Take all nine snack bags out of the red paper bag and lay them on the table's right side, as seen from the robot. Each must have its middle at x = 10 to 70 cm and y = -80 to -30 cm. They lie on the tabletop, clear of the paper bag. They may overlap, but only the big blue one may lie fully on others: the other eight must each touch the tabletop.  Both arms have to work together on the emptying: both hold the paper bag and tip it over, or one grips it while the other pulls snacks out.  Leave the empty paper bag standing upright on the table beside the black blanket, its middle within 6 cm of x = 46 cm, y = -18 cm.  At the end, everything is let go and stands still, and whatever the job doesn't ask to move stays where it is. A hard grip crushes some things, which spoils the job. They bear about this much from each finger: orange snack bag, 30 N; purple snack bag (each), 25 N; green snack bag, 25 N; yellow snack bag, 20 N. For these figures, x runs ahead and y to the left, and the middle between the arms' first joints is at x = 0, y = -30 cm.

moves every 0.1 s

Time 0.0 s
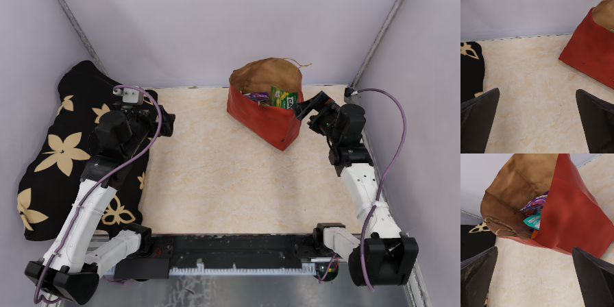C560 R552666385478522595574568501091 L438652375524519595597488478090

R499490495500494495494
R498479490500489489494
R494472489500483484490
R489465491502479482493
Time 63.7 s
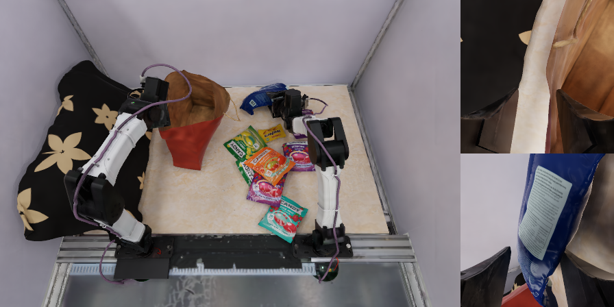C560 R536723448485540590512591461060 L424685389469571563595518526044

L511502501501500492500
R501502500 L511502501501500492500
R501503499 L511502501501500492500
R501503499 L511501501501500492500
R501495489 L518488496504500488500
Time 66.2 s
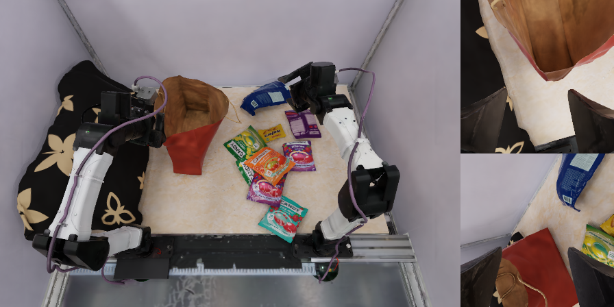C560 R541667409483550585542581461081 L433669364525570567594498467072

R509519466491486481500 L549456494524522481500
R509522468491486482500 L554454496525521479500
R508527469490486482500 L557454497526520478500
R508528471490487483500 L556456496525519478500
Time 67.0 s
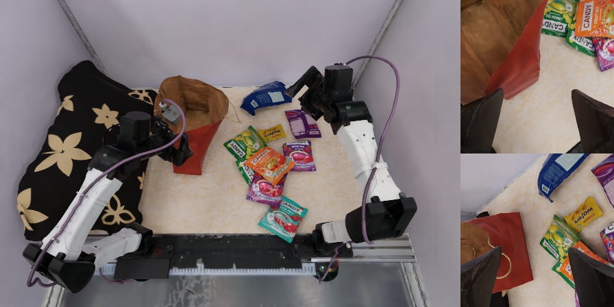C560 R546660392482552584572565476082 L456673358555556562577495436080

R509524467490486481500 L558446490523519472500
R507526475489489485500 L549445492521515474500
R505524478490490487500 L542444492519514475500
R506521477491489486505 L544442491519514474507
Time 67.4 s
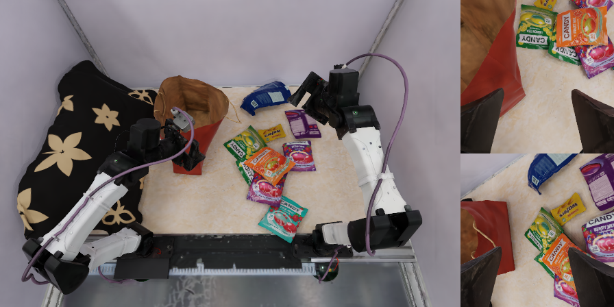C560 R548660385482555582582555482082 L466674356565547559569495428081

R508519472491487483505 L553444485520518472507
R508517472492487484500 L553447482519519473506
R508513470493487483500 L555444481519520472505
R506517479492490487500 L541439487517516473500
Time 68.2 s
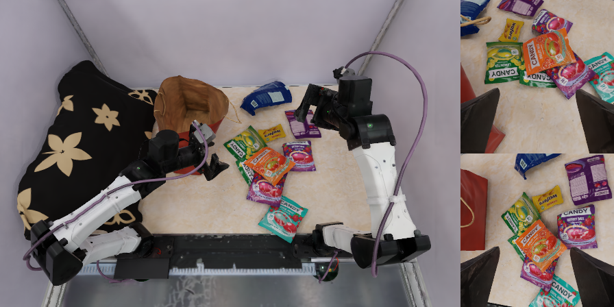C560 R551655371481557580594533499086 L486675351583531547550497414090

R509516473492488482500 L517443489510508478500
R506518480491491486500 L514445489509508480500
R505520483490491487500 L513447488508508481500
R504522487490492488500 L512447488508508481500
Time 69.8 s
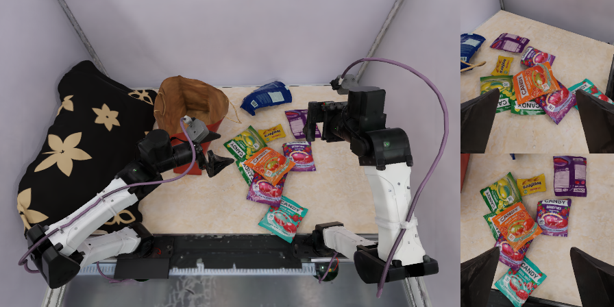C560 R555653358482560578598511515086 L490660348590510542542496409090

R499521502490499497500 L499503501
R499517502492499498500 L499502501
R500510500496500499500 L499502501
R501504499 L498502501
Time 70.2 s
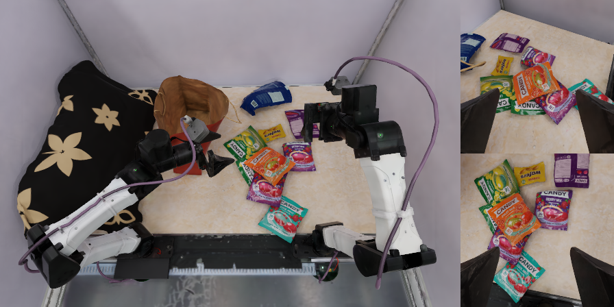C560 R555657359482566573598510515086 L490660348590510542542496409090

R500502499 L499502501
R500502499 L499503500
L499502500
hold
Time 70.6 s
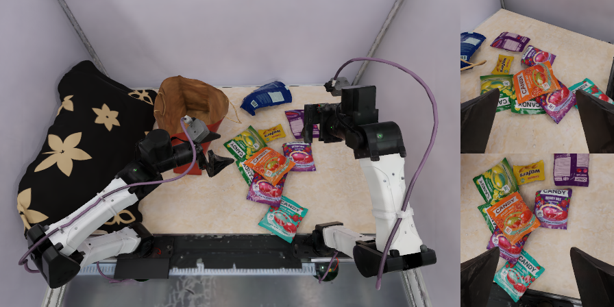C560 R555658358483567573598510515086 L490660348590511542543496410090

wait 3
R500499502
R500498502
R500498502
R493507503497506503500
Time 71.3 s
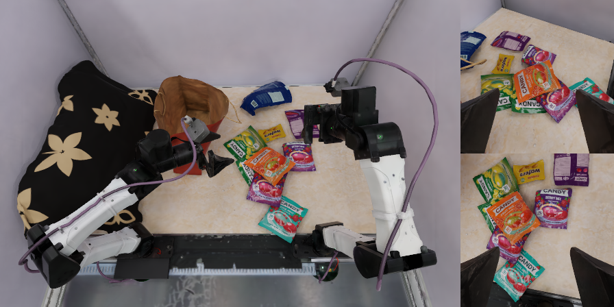C560 R555658358483567573599510514086 L490661348590511542543496410090

R486515505493512506500
R479524507490518508493
R479529509488523510493
R481531511487526510489
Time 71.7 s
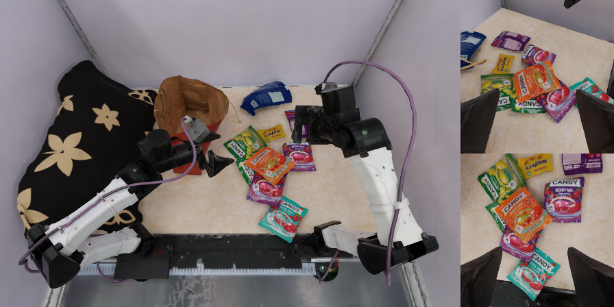C560 R548664359486572568599516503079 L490661348590511542543496410090

R483528510488528510493
R483527510488529510489
R482528509488528510493
R482530508487528510490
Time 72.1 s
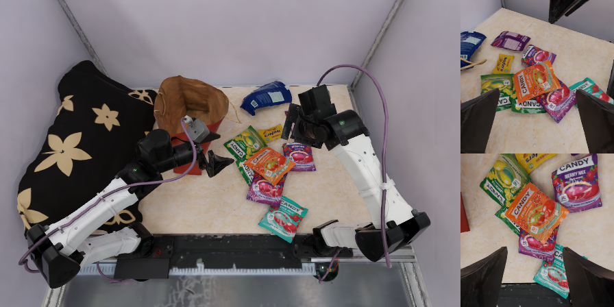C560 R541672362493579562594525478067 L490661348590511542543496410090

R482531506487528510494
R482531505486528509490
R482531503486528509494
R482531503486527508490
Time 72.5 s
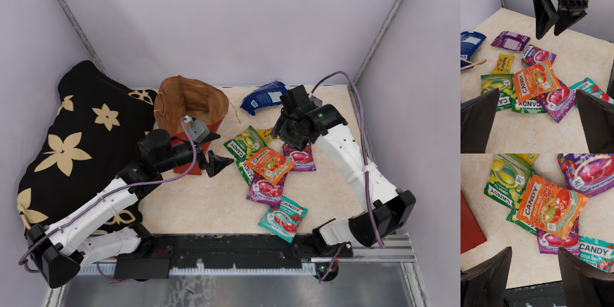C560 R533680365498585553584530455056 L490661348590511542543496410090

R483531502485527508493
R483530501485527508489
R483530500485526508494
R480529500485526509491
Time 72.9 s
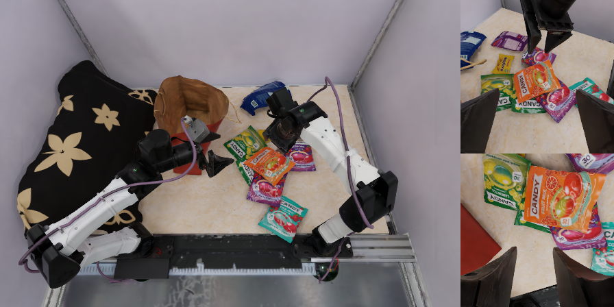C560 R528690367502590543568530433044 L490661348590511542543496410090

R478529500485525510494
R475531502484525510494
R473532504484525511500
R470532507485525511500
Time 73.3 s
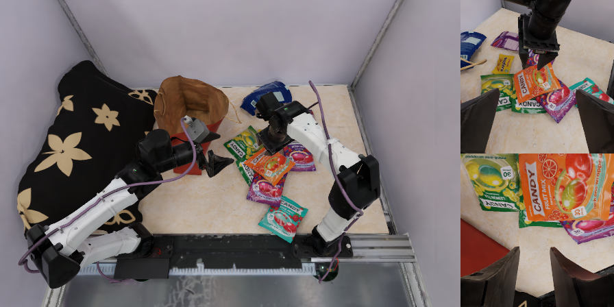C560 R521701369503596529549524416038 L490661348590511542543496410090

R468530509486525512500
R468528511488524512500
R469528511489523511500
R473530509490519510500
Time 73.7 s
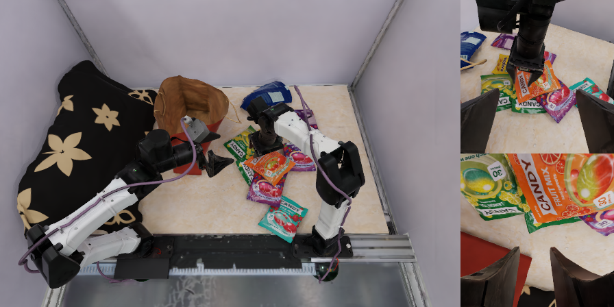C560 R513712372499598518528518406038 L490661348590511542543496410090

R476531508492516508500
R482534506494511506500
R487539502494508504500
R493532497494505502500
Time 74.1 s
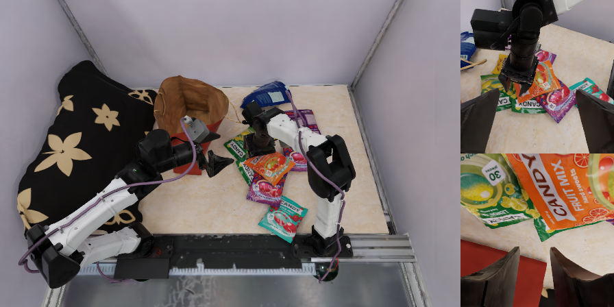C560 R508721376496599516518517403038 L490661348590511542543496410090

R497521495494503501500
R511509490495505500500
R525505485495507500500
R539505479494510499500
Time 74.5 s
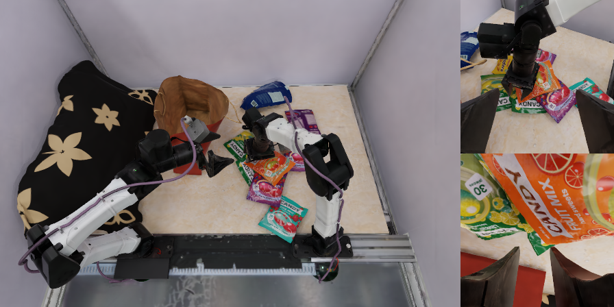C560 R510727373496599514515514402038 L490661348590511542543496410090

R545496481495512500500
R545490485498513501500
R544492485497512500500
R544496482496512500500
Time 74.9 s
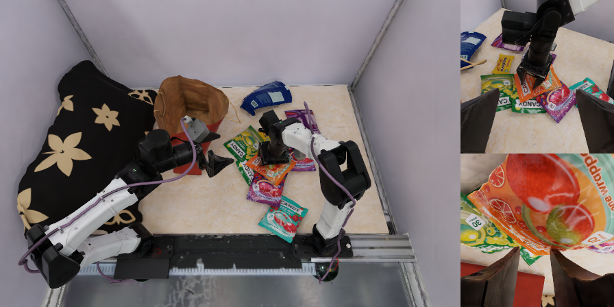C560 R523726370497599514503514401038 L490661348590511542543496410090

R544498481495511499500
R546501478494511498500
R547502476493511498500
R546504475493510498500
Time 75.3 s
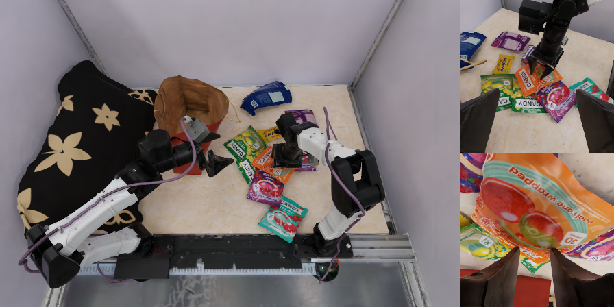C560 R538725367498599514489514402038 L490661348590511542543496410090

R545505475493510498500
R542508475493508498500
R539510475494506498500
R537513475494505498500
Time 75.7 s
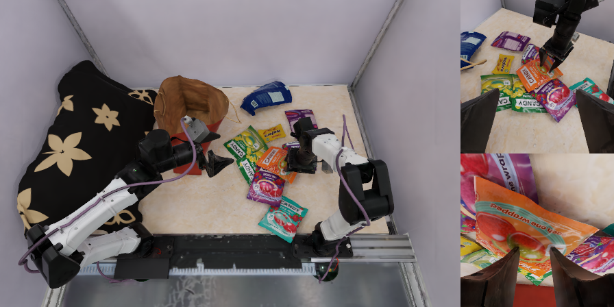C560 R548727363500599513480512403038 L490661348590511542543496410090

R536516475494504498500
R536516477494504499500
R535513481496503499500
R536511481496501499500
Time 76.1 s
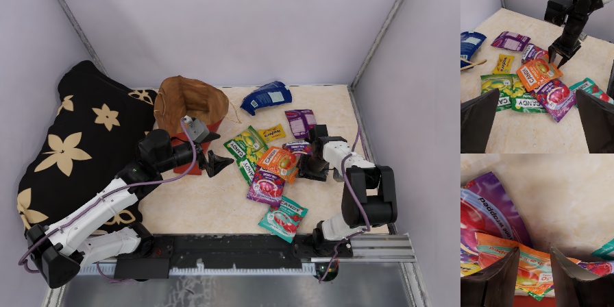C560 R559732359502599511474511404038 L490661348590511542543496410090

R535511481496500499500
R524508483496498499500
R512504486496497500500
R498483490498494500500
